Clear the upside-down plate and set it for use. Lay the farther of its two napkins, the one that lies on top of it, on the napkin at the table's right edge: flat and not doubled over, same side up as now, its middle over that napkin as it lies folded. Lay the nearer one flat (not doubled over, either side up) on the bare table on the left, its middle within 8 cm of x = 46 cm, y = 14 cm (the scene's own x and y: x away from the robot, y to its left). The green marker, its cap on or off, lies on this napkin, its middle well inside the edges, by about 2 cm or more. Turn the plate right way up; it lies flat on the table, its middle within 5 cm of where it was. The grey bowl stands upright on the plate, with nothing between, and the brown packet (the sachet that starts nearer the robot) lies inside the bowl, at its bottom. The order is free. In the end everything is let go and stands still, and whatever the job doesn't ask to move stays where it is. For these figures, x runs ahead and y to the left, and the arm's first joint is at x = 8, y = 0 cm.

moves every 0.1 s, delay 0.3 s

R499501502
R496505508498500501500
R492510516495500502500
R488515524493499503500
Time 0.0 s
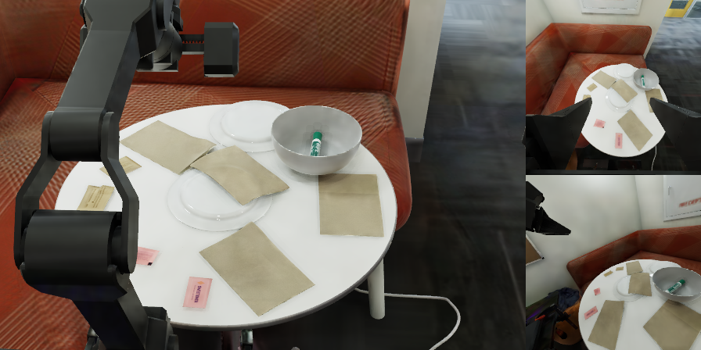C538 R473610452504564577600498497087

R484521530492499504500
R479527534490500504500
R475535537488500504500
R471541538488500504500
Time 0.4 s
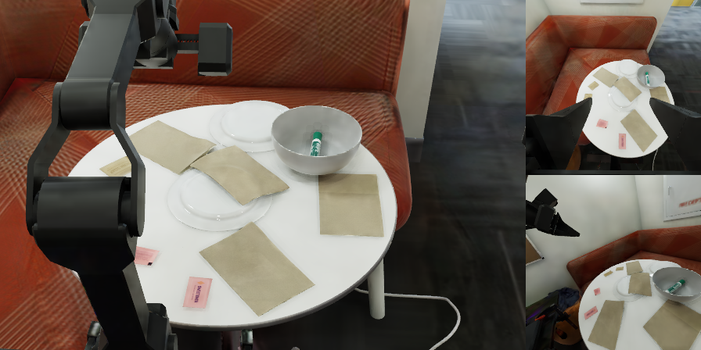C538 R470615459502570572600500497086

R467548537487500503500
R464554535487501502500
R463559531487501501500
R462563525487501500500
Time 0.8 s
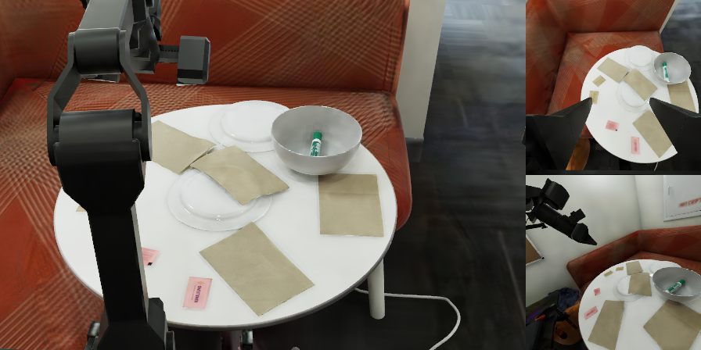C538 R459630473498581559600505497086

R463564519487501500500
R465563514488501499500
R468559509490501499500
R473553504492501498500
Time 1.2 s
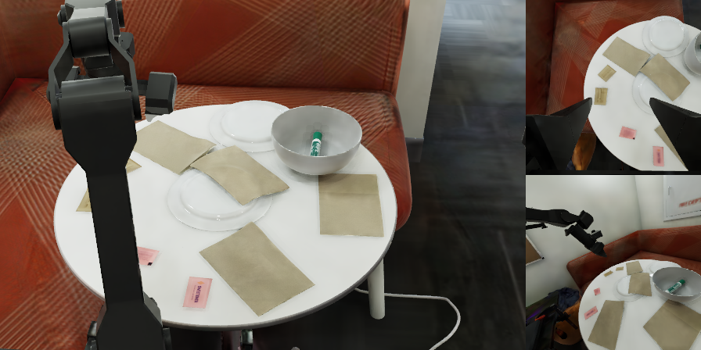C538 R444655484498590543600504495086

R477543501493500498500
R483532500495500499500
R491519500
R497507501
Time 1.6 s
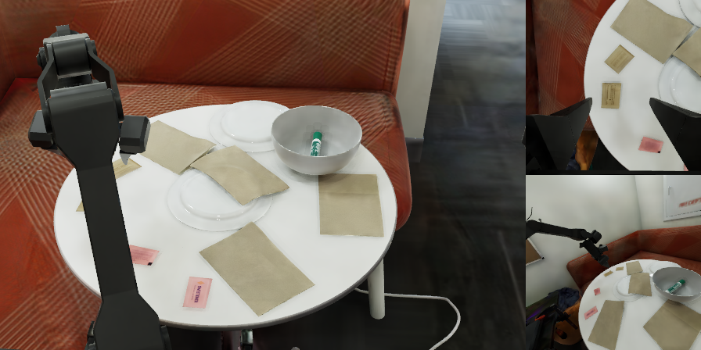C538 R432678487501595530600501493086

hold
hold
hold
hold
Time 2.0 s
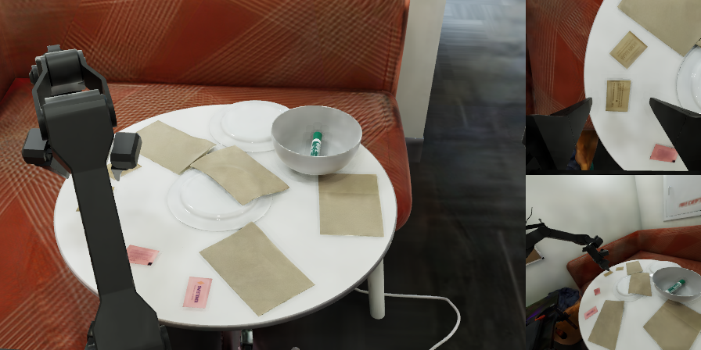C538 R429685486502596527600500493086

R499505501499501500460
R499510501499501500460
R499512500500501500460
R500512500500501500474
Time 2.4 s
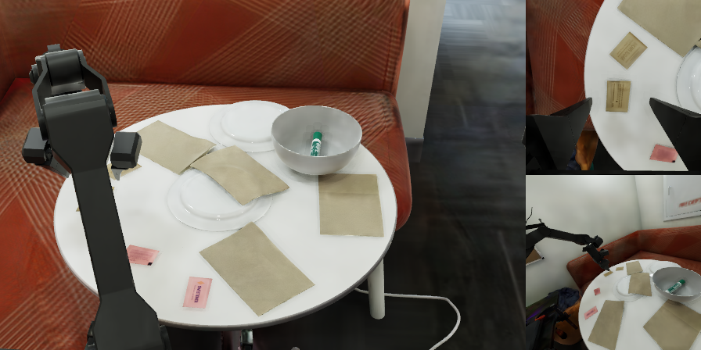C538 R429685487502596527600500493079

R499513500
R500513501500501500500
R499513500
R499513500500501500500
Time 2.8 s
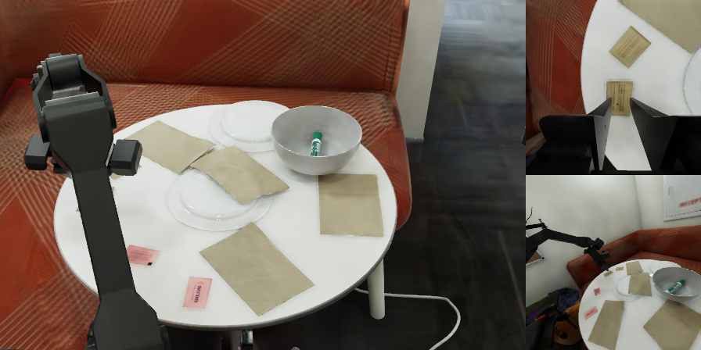C538 R429689487502596526600500491024

R499513500
R499514499
R500509499
R500503499
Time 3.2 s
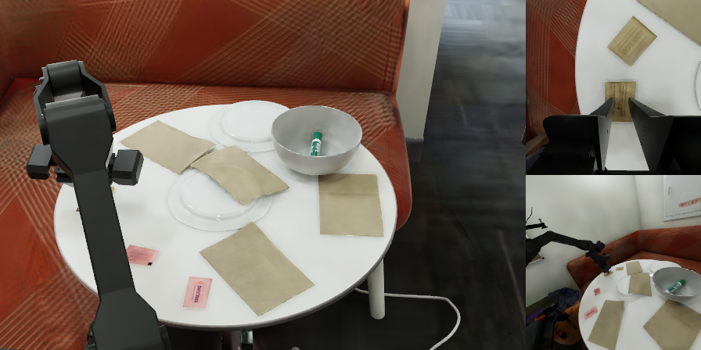C538 R429694487503596526599500490023

R498502504500495500500
R495502508500490499500
R492502510500488499500
R492502509499488500500
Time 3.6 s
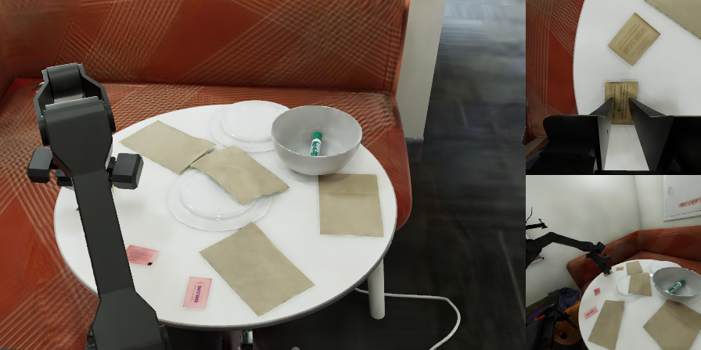C538 R429696488503596527600500490023

R491502508499488500500
R493503508499487499500
R493503509500487499500
R493502509500488500500
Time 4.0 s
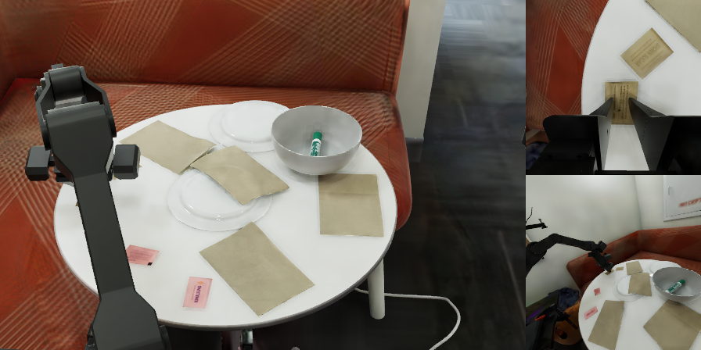C538 R426696492499596528600499505023

R495503504499493500500
R499499501
R500495499
R499492498
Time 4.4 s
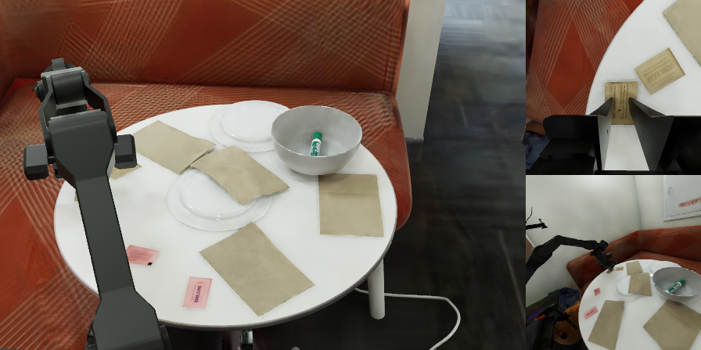C538 R423696496495596527598499522023

R499490499
R500486498500500500517
R501486496500500500517
R501485495501500500506
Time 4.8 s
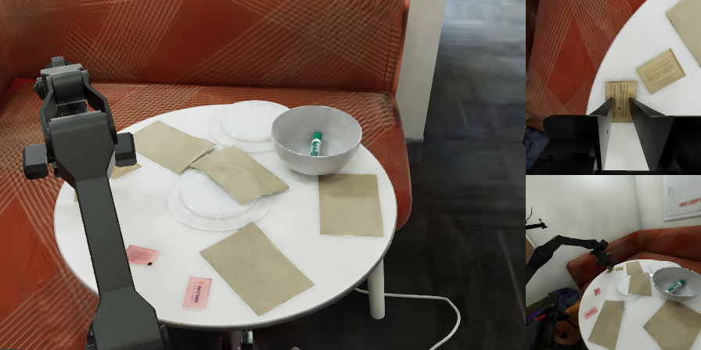C538 R423694495495596526597499523023

R501487495
R500492497
R500497499
hold
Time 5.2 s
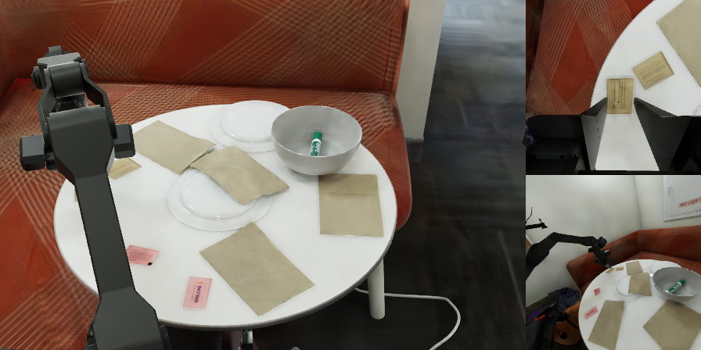C538 R423689494495596526597499523039

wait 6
R506500500499501501500
R523501499498505501500
R548499497497511501500
R569499492496517501500
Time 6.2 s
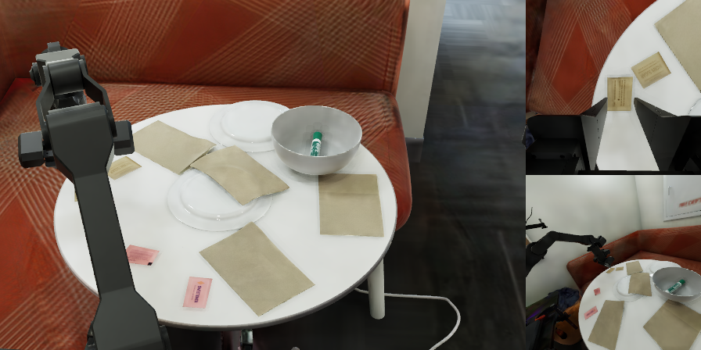C538 R424687493495596526597499523039

R584499484495522501500
R594500473494525502500
R598501460493528503500
R596501447493530503500
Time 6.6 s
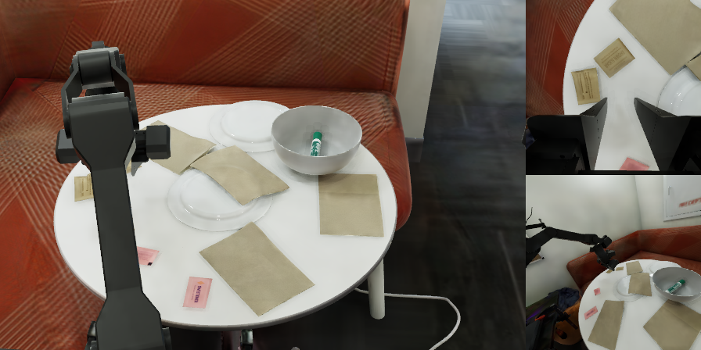C538 R444687491498597522600501506039

R587502436494530504500
R576504428494530504500
R562504425495529505500
R547505426495527505500
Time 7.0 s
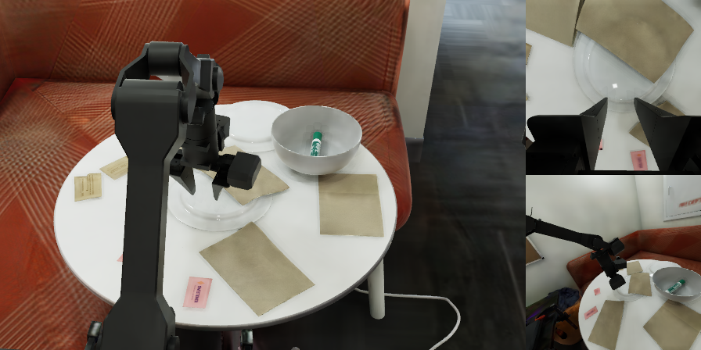C538 R483686474502599513594503466039

R533505432496524504500
R522505443497520504500
R512503457498515503500
R506502475499509502500
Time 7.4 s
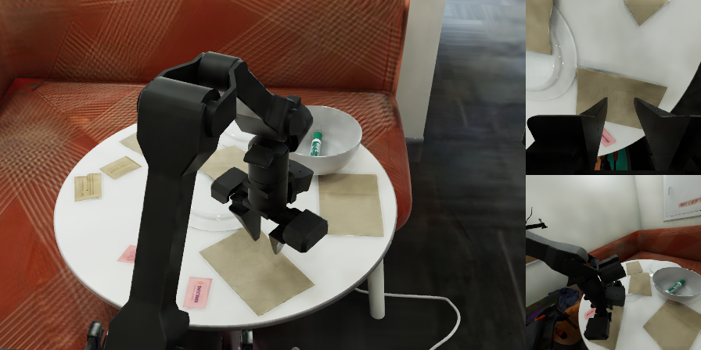C538 R506688444499600505573504432039

R503500491500503500500
hold
hold
hold
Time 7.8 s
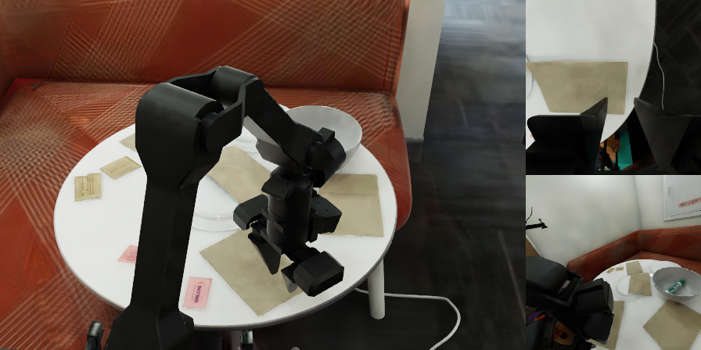C538 R511689430497600503560504420039

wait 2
R500505500
R500510500
R500512499
R501511500
R500510499
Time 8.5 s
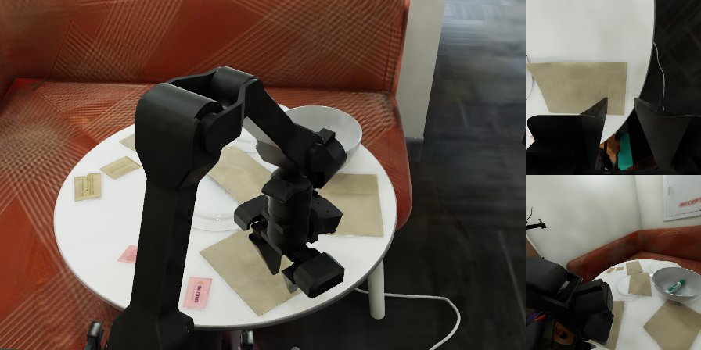C538 R511689430497600504559505420039

R500509500
R500508500
R500508500
R500505500500500501487
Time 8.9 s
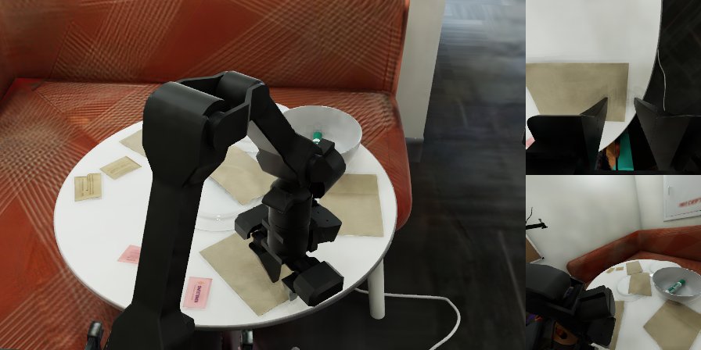C538 R511693430497600504560505420039

R499502501500500501487
R499501502500500500483
R499500502500500500491
R499500501500499500481
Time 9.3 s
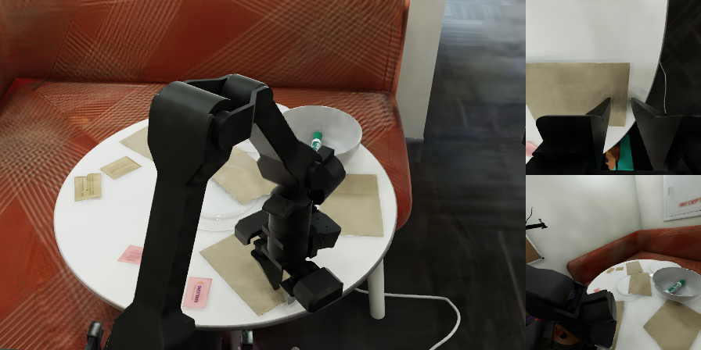C538 R511696430497600504560505420026

R499500502500500500490
R499500501500500500494
R500500500500500500494
R500495500500500500494
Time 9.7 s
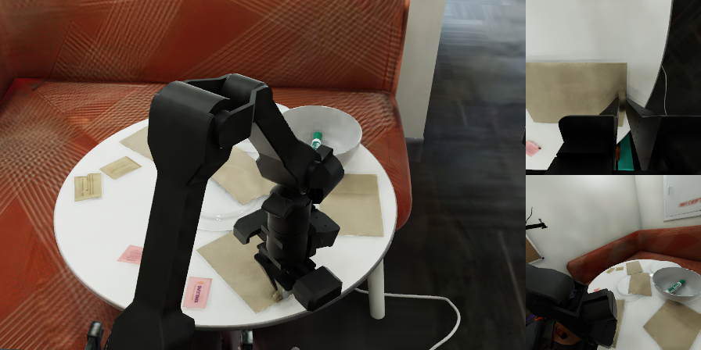C538 R510696430497600504560505420007

R500489500
R500485501
R500486501
R499486501
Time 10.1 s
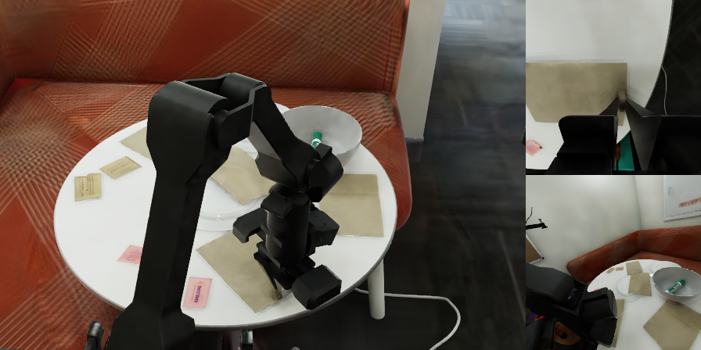C538 R510695430497600504560505420007

R499486501501500501494
R499486501
R499486502502500502494
R499486502503500502494
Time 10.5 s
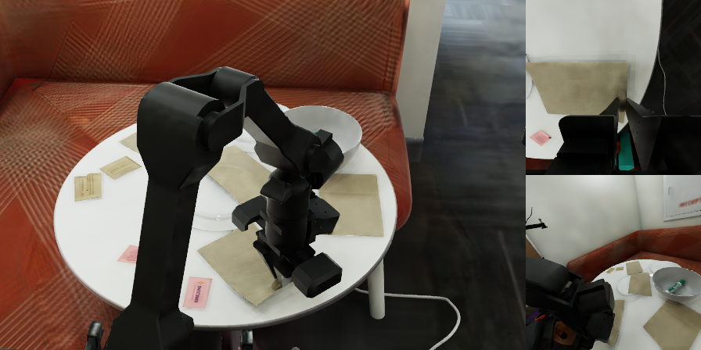C538 R510689431497600504560505420007

R498485503503500502494
R498485503503500502494
R498486503503500502494
R497486503503500502494
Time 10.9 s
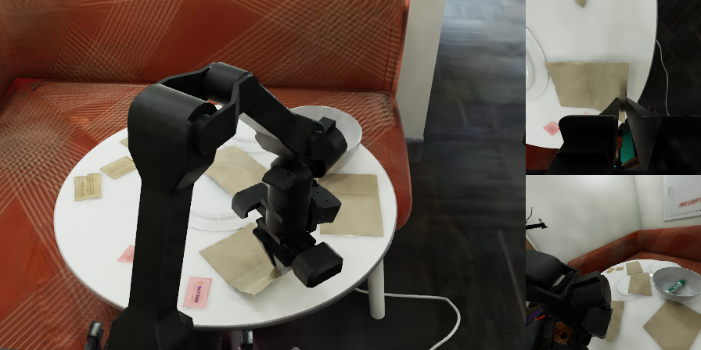C538 R510684431494600507560509420007

R498486503503500501494
R498486502502500501494
R498486503502499502494
R498486503503500502494
